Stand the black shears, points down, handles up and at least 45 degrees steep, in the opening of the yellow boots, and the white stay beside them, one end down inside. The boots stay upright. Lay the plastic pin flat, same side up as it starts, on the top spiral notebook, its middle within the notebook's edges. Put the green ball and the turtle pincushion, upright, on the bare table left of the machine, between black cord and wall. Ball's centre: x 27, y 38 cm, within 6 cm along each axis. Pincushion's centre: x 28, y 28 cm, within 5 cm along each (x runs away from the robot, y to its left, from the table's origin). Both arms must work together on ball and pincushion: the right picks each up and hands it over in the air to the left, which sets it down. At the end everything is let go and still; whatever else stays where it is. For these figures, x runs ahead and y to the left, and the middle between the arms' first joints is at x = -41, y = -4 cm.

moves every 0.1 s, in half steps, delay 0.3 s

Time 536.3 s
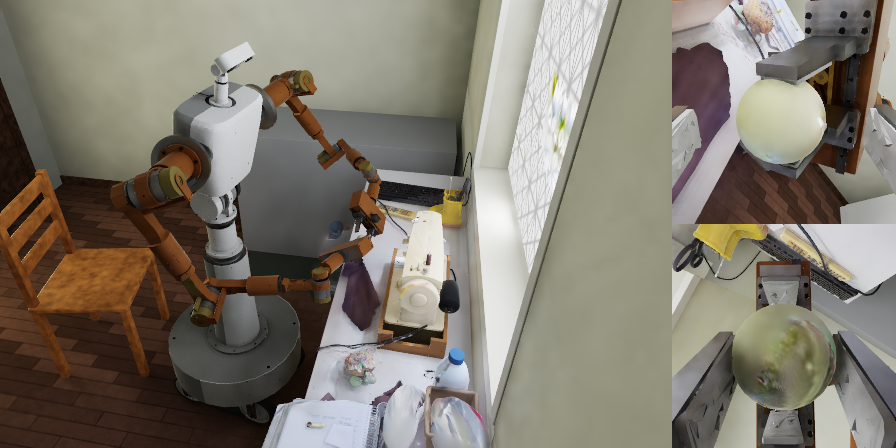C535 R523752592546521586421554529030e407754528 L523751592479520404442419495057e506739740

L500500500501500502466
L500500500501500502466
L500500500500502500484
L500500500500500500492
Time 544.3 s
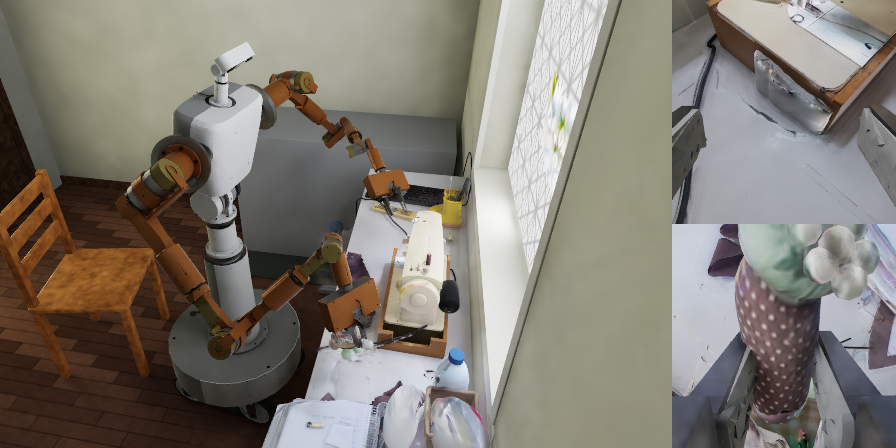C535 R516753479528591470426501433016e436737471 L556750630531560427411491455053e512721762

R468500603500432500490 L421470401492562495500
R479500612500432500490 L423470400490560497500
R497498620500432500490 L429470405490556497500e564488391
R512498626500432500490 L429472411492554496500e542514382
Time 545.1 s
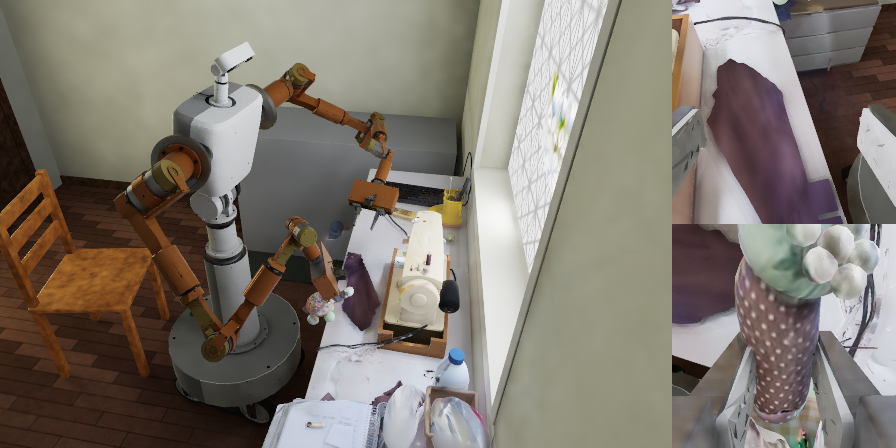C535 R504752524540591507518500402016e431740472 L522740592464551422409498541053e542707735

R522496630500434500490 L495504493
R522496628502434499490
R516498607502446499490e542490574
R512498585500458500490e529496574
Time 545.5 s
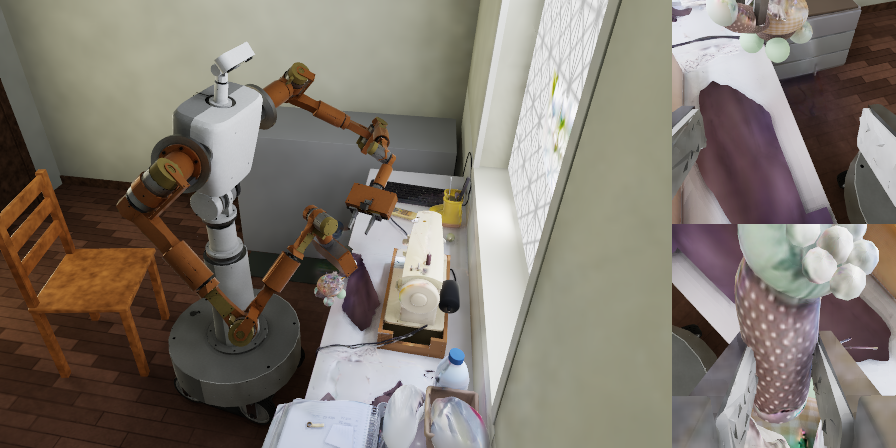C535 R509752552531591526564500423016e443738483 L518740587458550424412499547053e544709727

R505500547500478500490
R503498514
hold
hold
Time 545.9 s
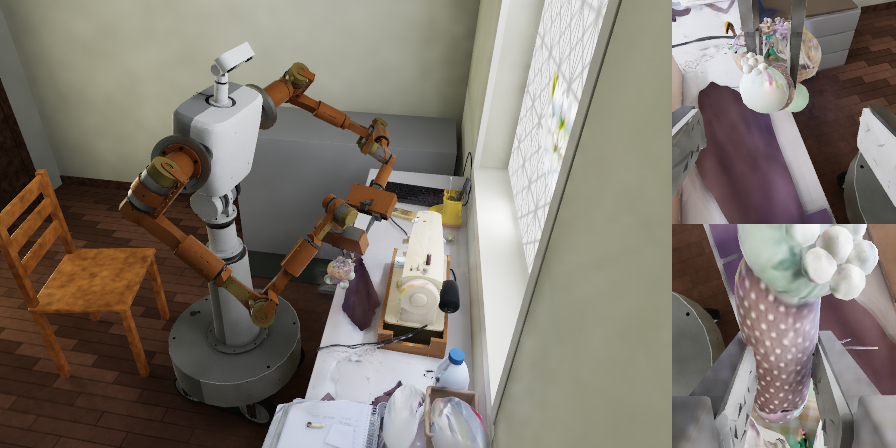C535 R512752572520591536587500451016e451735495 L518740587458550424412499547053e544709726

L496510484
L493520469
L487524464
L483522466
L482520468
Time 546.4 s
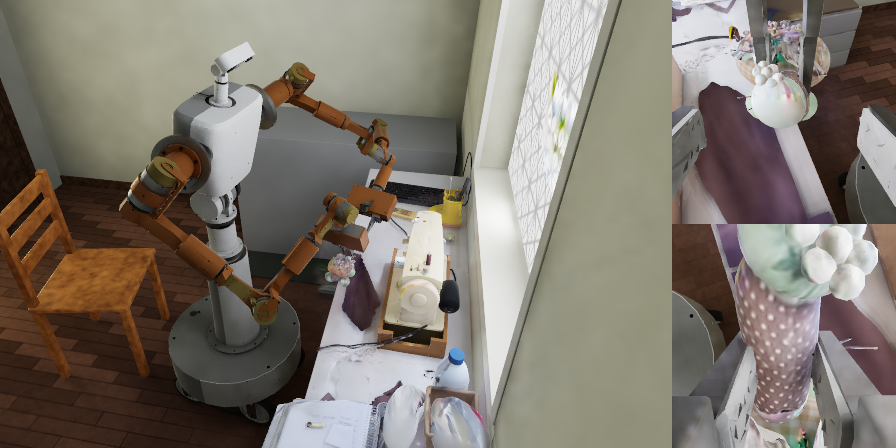C535 R512752574519591537588500453016e452735496 L518741585459550424412499547053e543710724

L485518469
L489510483
L496502495
L500500500500500500460
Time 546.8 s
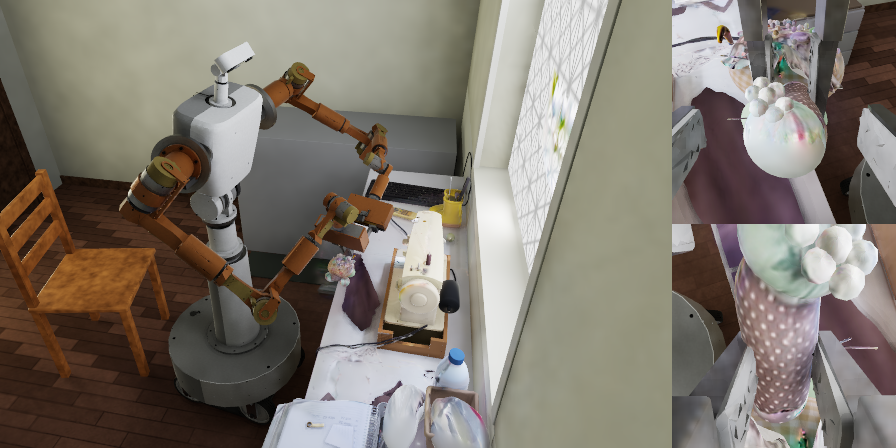C535 R512752574519591537588500453016e452735496 L515746578459550424412499547053e543713718

L500500500500500500460
L500500500500500500475
L500500500500500500487
L500500500500500500488
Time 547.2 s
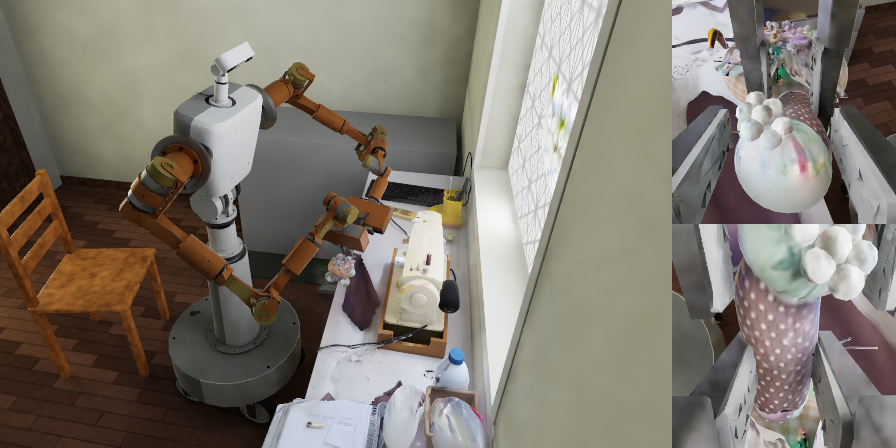C535 R512752574520591537588500453016e452735496 L514746576458550424412499547028e542714716

L500500500500500500489
L500500500500500500489
hold
hold
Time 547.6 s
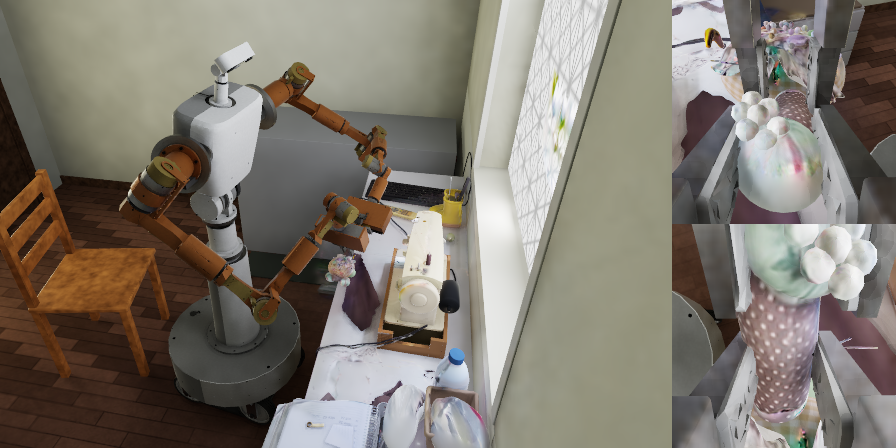C535 R512752574520591537588500453016e452735496 L514746576458550424412499548020e542714716

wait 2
R500500500500500500526
R500500500500500500526
R500500500500500500513
hold
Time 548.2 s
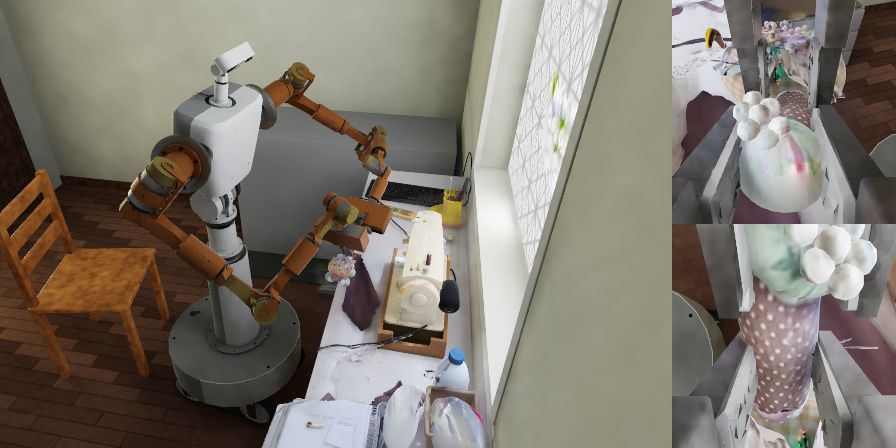C535 R512752574520591537588500452022e452735496 L514746576458550424412499547019e542714716

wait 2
R495480491
R492458484
R485430469
R480412456e519484512
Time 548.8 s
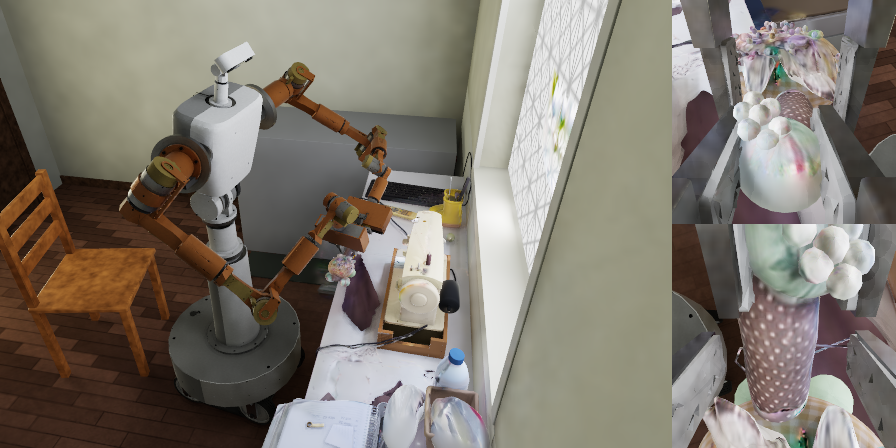C535 R512751573519591537588500452041e452735496 L514746576458550424412499547019e542714716

R473436431e497500497 L515500529500490500490
R466466412 L529502555499480498490
R471486421 L546506590499468498490
R480492439 L556502612498460501490
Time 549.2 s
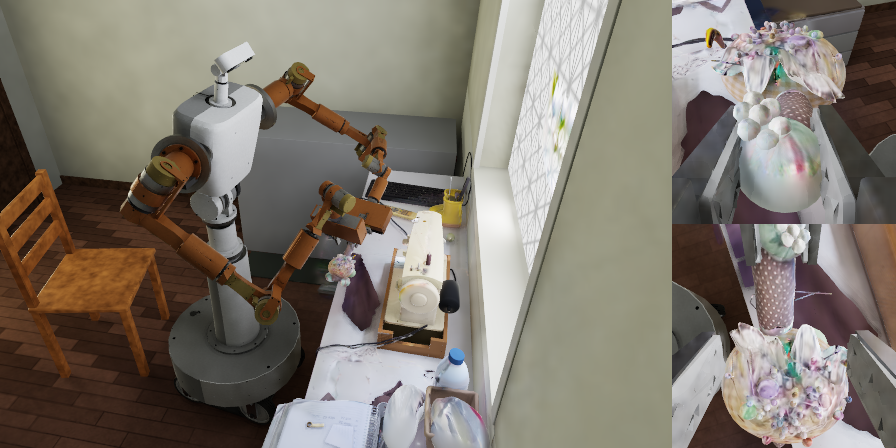C535 R508737565520591536588500452041e455732495 L514746577459550423411499546019e542713719

R491496469e487510499 L561506625499456498490e420516647
R497500492e494510517 L561506625499456498490e399524637
L563510624498456501490
L568508622498454501490
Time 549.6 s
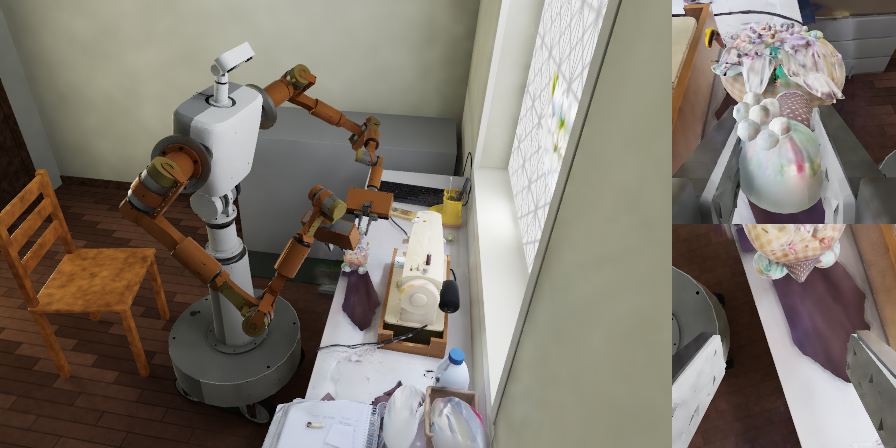C535 R503733551520591536588500452042e452733488 L525747596480549415403500523019e534713741

L581512611500450500490
L594514600500448500490
Re496506518 L609518575498448501490
Re497508520 L620522554498448501490
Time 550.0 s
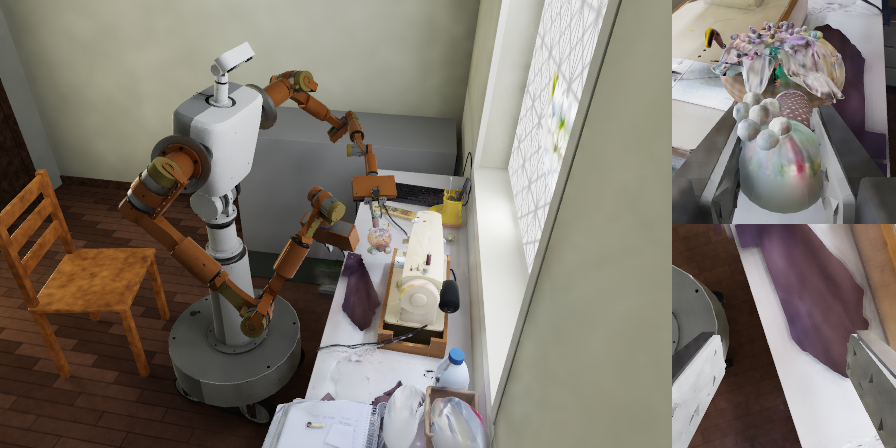C535 R503733550520591536588500452042e451734490 L540747621510548413401500488019e513718765

L628520523497450499490
L632520500497452499490
L630522488497456499490
L627522485496458500490
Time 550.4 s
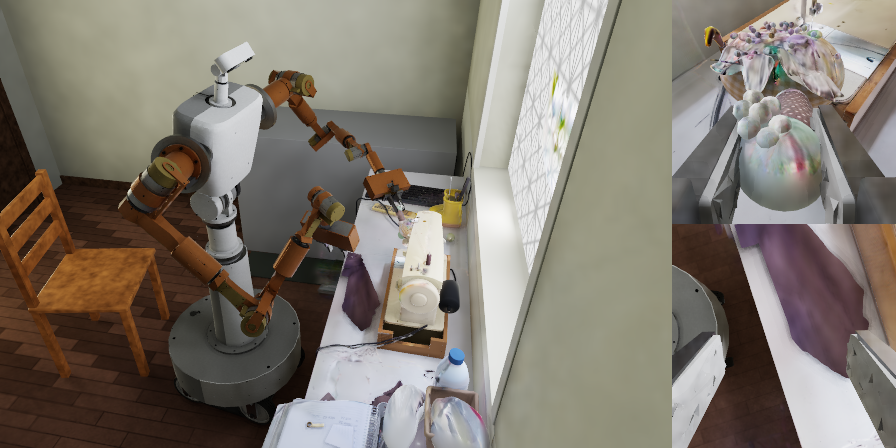C535 R503733550520591536588500452042e450735492 L564751635542547423412500452019e494731763

Re497506520 L586542490498472501490
Re497506520 L548558491498484501490
L520560497500492500490
L503554497
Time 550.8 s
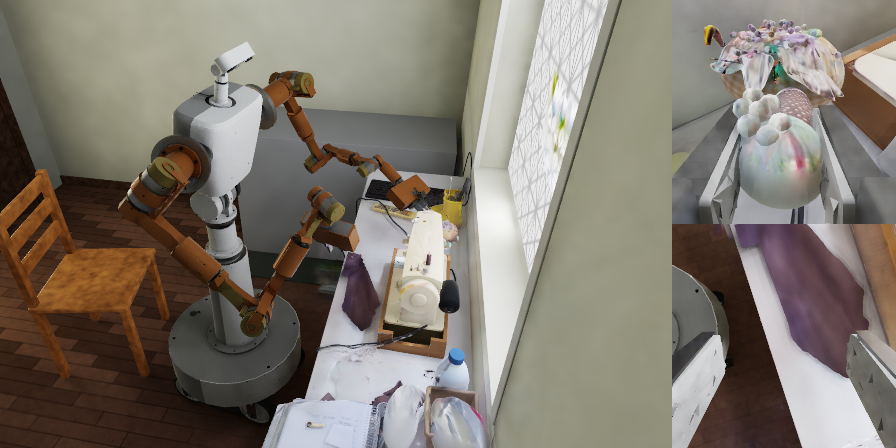C535 R503733550520591536588500452042e450735492 L590756633564546439431500427019e490746741

L499538498
L500524500
L501510502
Re499504513
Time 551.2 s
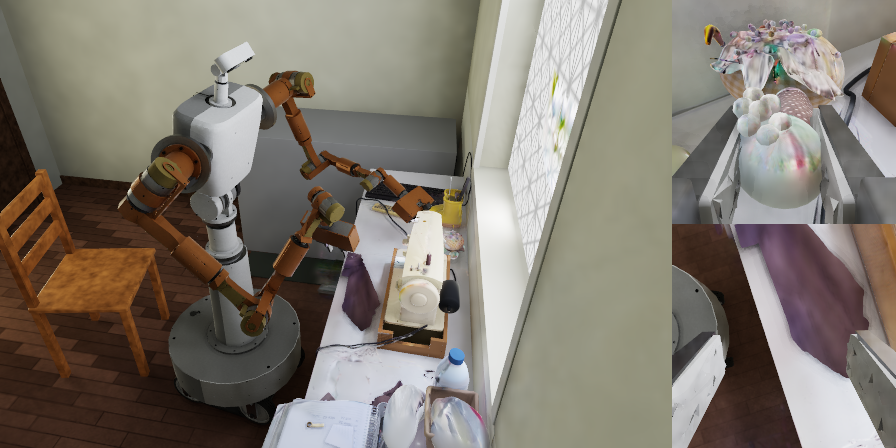C535 R503734550520591536588500452042e450736494 L595768632568546442435500424019e486749733

Re499504513
hold
hold
hold
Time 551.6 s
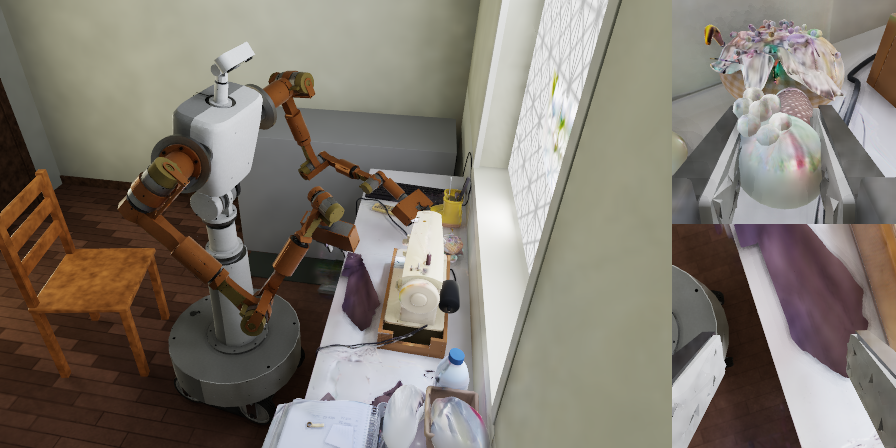C535 R503733550520591536588500452042e450736495 L594771633568546443435499424019e485750733

L500500500500500500532
L499500498500500500532
L500500500500500500516
hold
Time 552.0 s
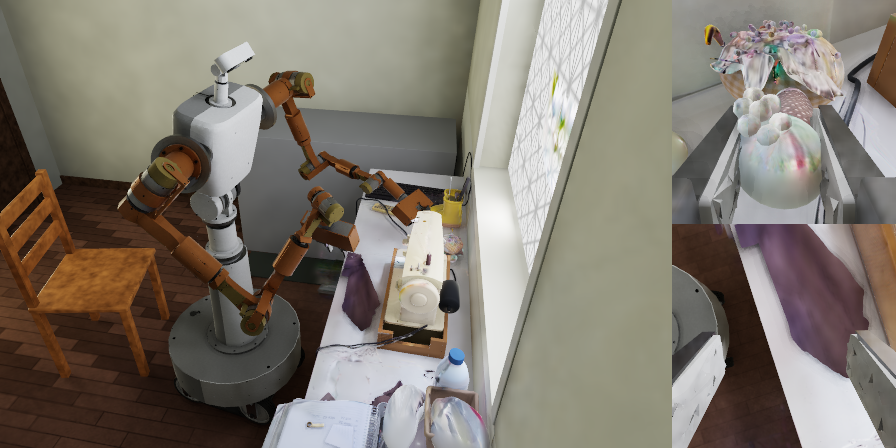C535 R503734550520591536588500452042e450736496 L594770633568546443435500424027e485750733

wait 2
L485490512
L469480526
L448470545500500500534
L435460556500500500534
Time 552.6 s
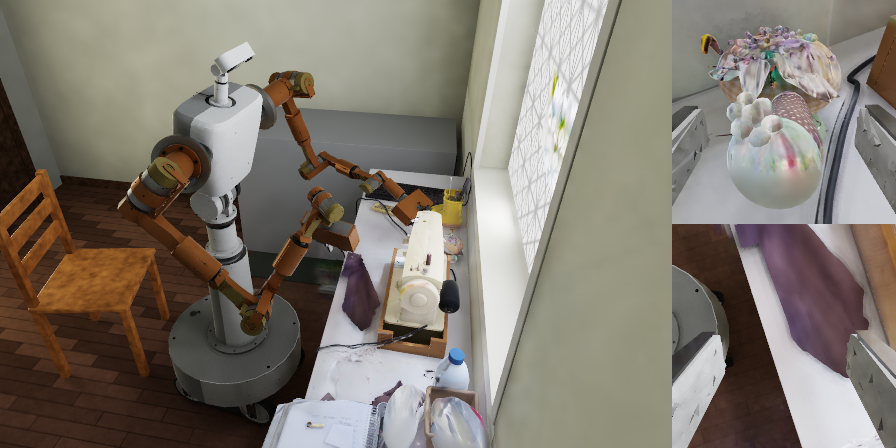C535 R503734550520591536588500452042e450736496 L594769633568546442435499424051e484750734

L442466551500500500515
L455476540
L475488520
L494498507
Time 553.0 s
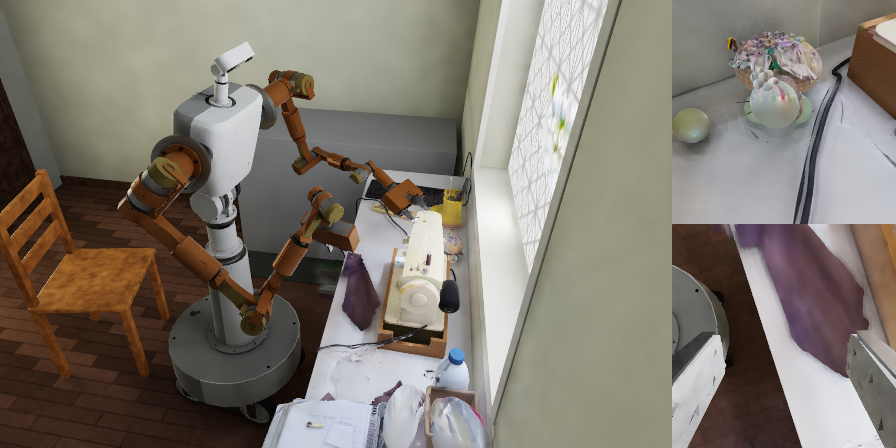C535 R503734550520591536588500452042e450736496 L583762641568545442435499424084e477748742

hold
hold
hold
hold
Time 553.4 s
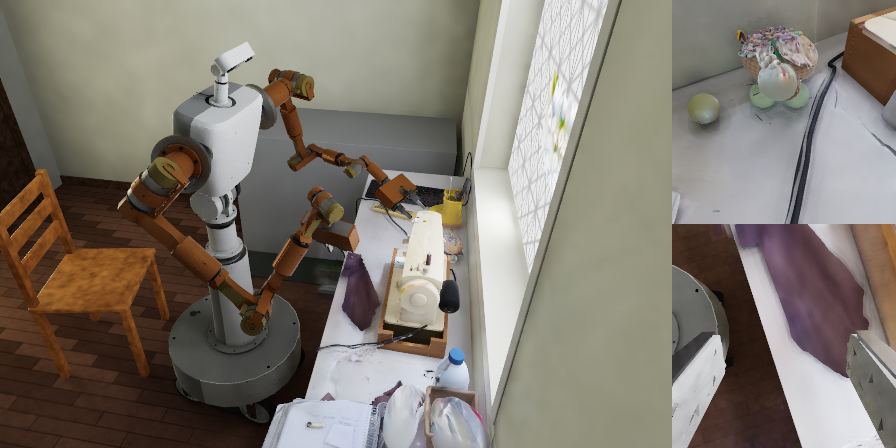C535 R503734550520591536588500452042e450736496 L579760645568545442435499424084e472747747

hold
hold
hold
hold
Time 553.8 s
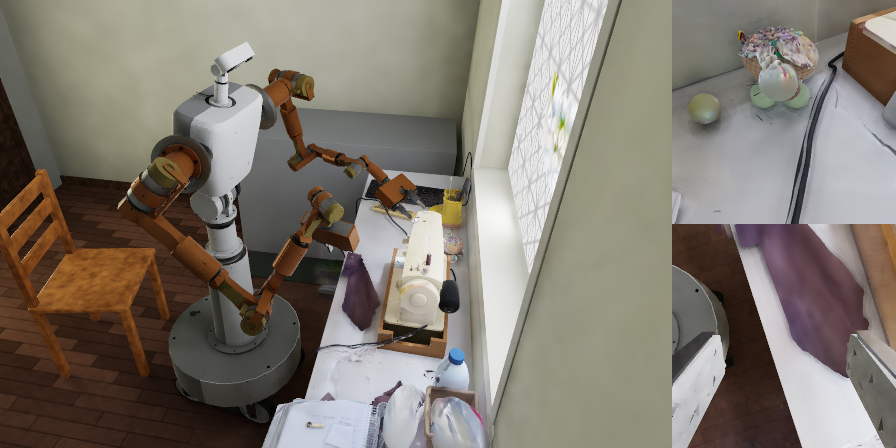C535 R503734550520591536588500452042e450736496 L579760645568545442435499424084e472747747

hold
hold
hold
hold
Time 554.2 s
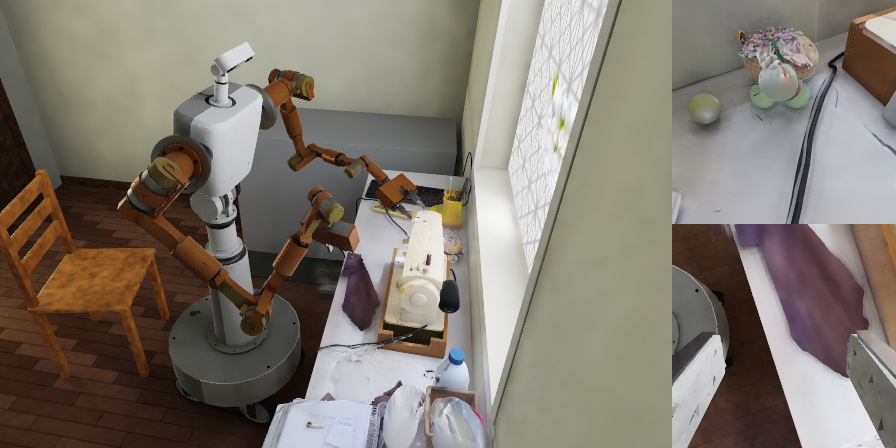C535 R503734550520591536588500452042e450736496 L579760645568545442435499424084e472747747

hold
hold
hold
hold
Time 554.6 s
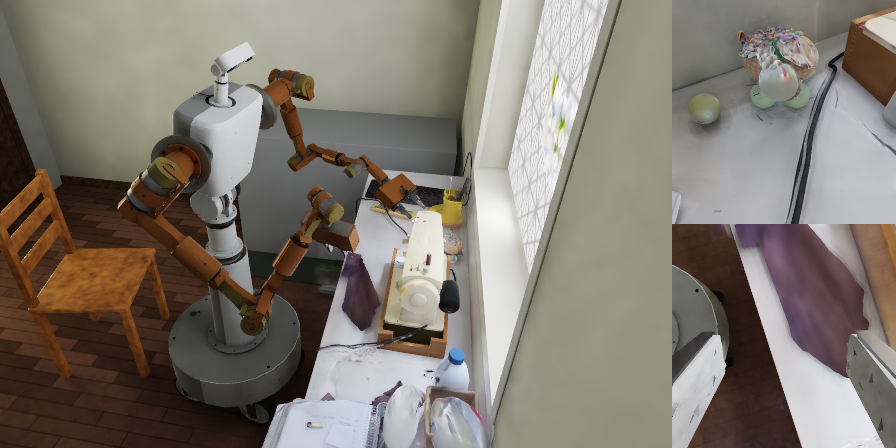C535 R503734550520591536588500452042e450736496 L579760645568545442435499424084e472747747

done
